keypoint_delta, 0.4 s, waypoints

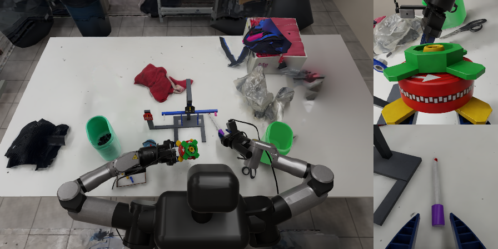R 193 1105 599, -35 60 72, 91 3 42, 43. L -18 1033 461, 89 34 30, 15 41 -90, 44. Camera 1157, -1 86 51, 100 1 0

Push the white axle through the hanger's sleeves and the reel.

R499537511505501502496498500 L500500500497490522504510479
